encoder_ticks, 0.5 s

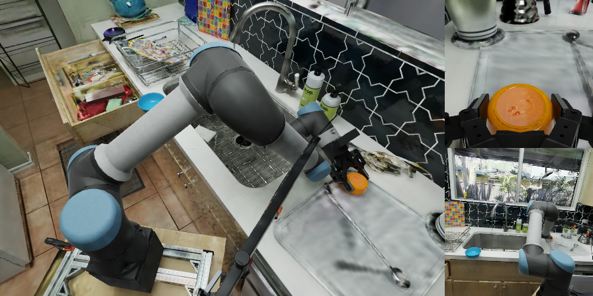R joints -239 -31 81 -164 -153 64, 314 -686 37, -67 -61 -42, -68 73 1, 67. Camera -179 -315 734, 63 10 -77, 15 -99 0
-671,1692,2975,188,311,2773,67

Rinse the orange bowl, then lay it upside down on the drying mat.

-674,1706,2970,173,312,2766,85
